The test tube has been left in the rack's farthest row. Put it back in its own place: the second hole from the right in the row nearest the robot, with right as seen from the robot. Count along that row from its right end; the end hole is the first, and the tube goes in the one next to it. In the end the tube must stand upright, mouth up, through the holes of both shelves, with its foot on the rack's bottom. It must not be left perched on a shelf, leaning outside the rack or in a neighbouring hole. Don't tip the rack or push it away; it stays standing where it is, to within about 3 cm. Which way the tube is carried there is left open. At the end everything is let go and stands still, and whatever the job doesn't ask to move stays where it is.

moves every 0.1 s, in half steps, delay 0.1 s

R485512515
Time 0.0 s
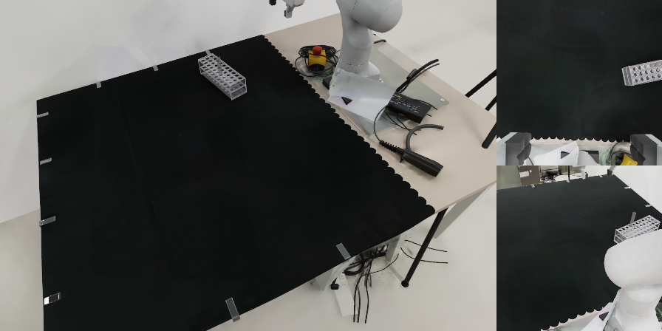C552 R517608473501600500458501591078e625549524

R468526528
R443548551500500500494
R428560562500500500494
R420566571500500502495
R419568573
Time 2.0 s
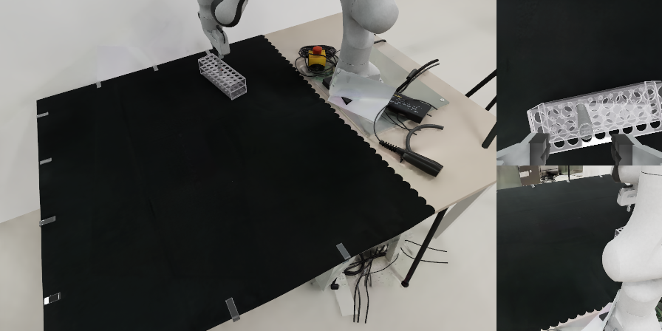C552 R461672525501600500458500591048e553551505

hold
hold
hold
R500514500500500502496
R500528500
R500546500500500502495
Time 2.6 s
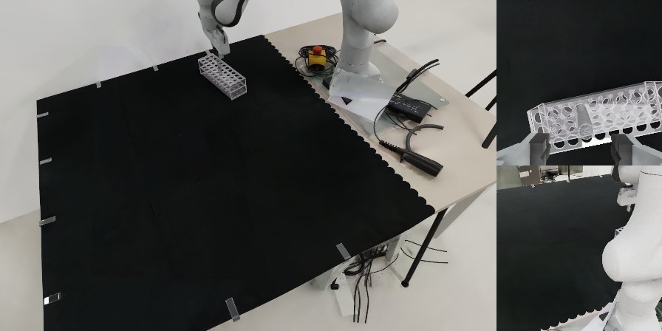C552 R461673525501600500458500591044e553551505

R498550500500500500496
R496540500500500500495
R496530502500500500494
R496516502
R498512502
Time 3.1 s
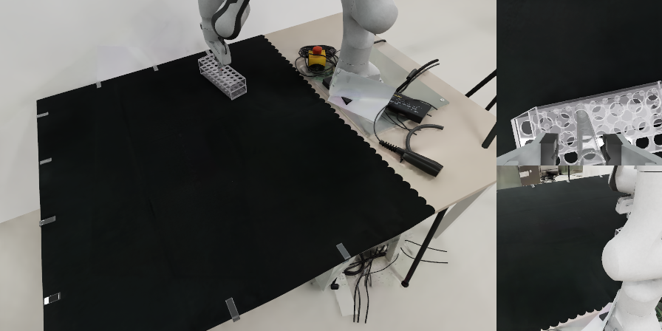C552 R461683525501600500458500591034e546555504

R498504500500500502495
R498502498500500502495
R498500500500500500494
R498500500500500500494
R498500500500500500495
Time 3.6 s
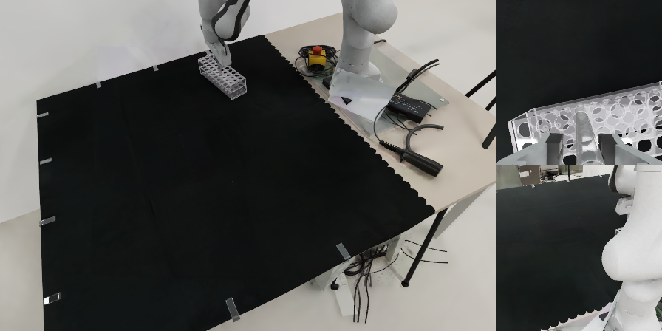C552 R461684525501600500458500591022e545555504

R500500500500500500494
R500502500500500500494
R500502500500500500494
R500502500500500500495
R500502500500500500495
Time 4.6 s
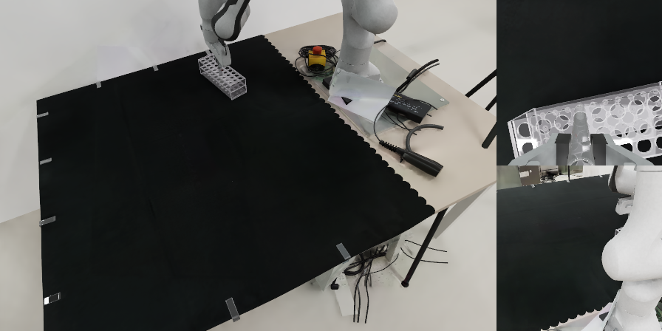C552 R461684525500600500458500591015e546555504

R502484500
R504468500
R504440500
R506426500
R506422500
R506426500
R500444508
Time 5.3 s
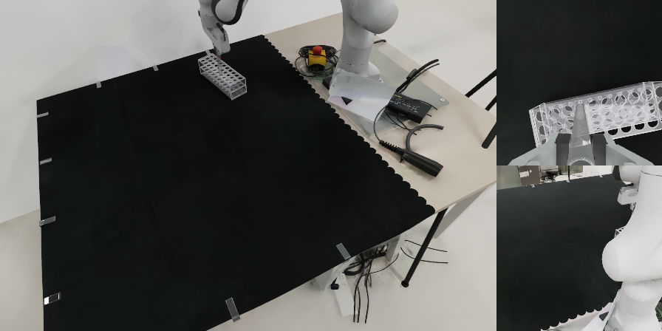C552 R461668525500600500458500591015e555550506

R495458518
R487478543
R484486561
R479496585
R474502591
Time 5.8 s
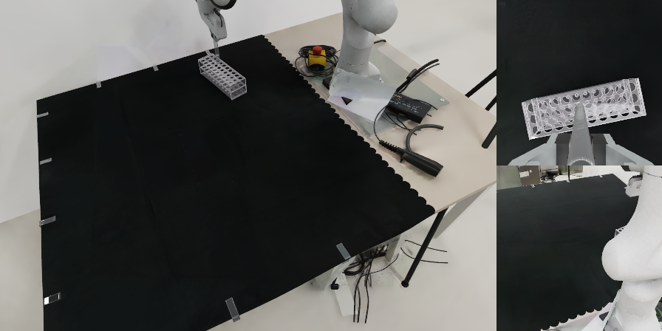C552 R458661535500600500458500591015e557549509

R475508589
R477510581
R483512555
R488510535
R495504512
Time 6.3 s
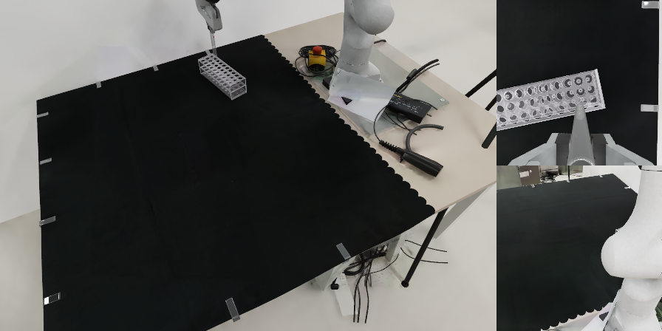C552 R453664555501600500458500591015e548554512

hold
R500494500
R500494498
R500496500
hold
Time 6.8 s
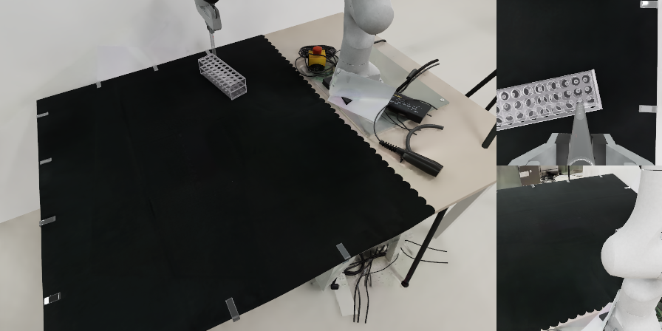C552 R453664556500600500458500591015e546555512

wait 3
R500504500
R500510500
R500520500
R498528502
R496538502
R496544500
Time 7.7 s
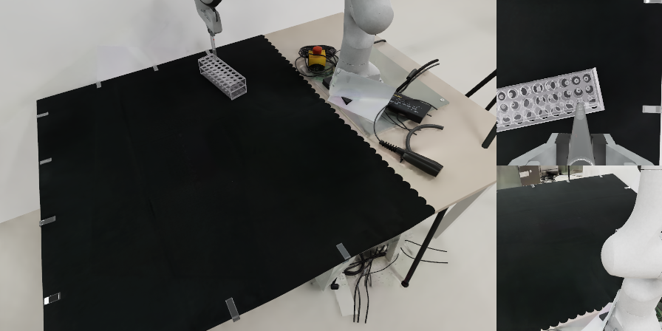C552 R453669556501600500458501591015e544556513

R496548500
R498548500
R500542502
R500536502
R498526502
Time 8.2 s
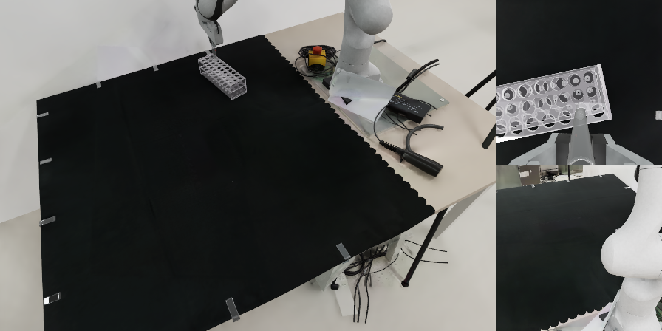C552 R453680556501600500458501591015e539561513

R498520502
R498512502
R498508502
R498504500
hold
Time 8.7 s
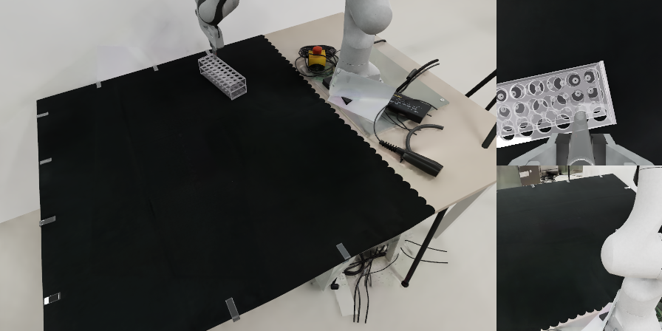C552 R453684556501600500458500591015e537563513

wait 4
R500502502500500500517
R500502502500500500517
R500502500500500500510
hold
hold
hold
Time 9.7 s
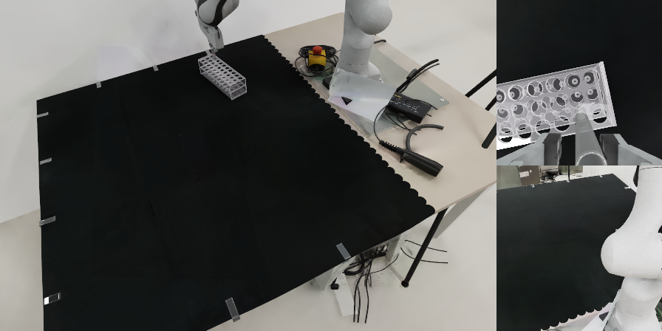C552 R452685556501600500458500591030e536563513

hold
hold
R502488500500500500514
R500474500500500500514
R500450500500500500523
R502438500502500498515
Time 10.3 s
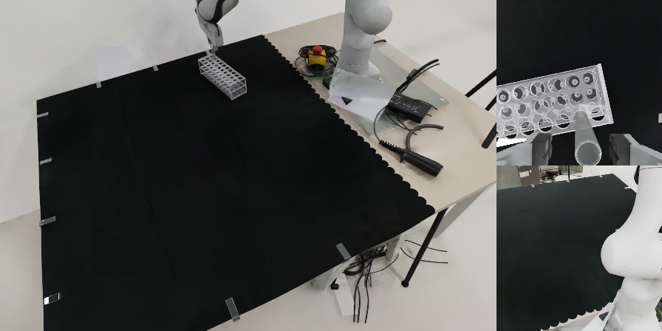C552 R452682556500600500458500591045e538562513

R502436500502500498526
R504442500500500498516
R502460500500500498509
R500472500
R498490500
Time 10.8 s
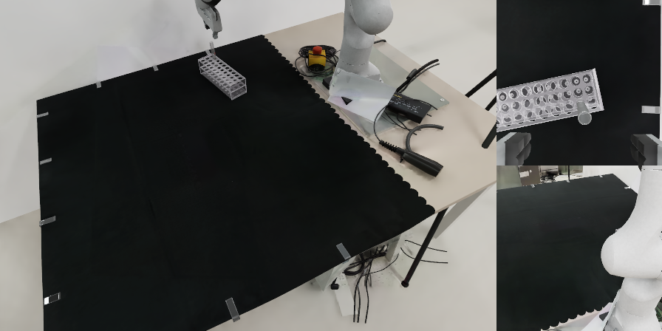C552 R453666556501600499458501591078e545556513

hold
hold
hold
hold
hold
hold
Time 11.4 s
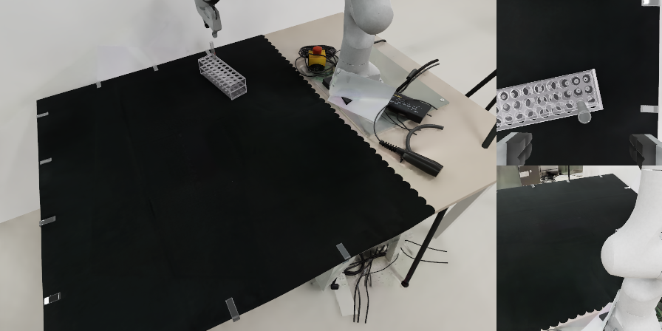C552 R453666556501600500458501591077e546555513

hold
hold
hold
hold
hold
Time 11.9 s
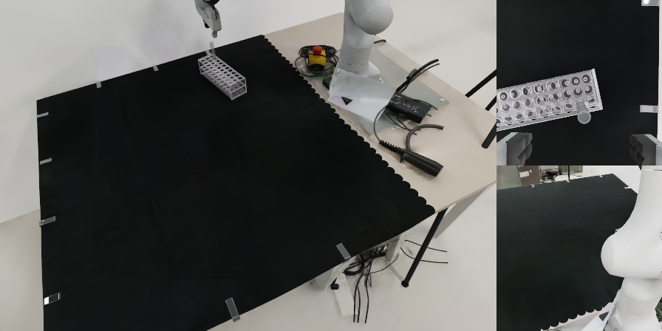C552 R452666556501600500458500591077e546555513

hold
hold
hold
hold
hold
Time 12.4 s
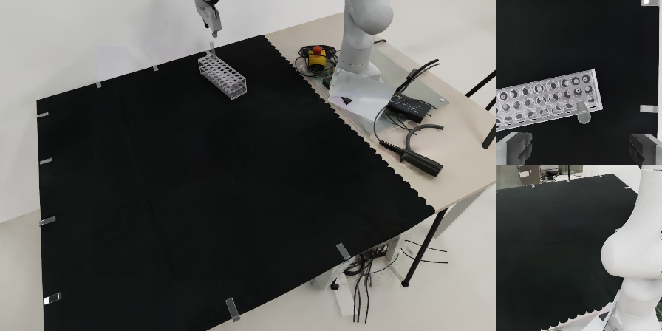C552 R452666556501600500458500591077e546555513

done
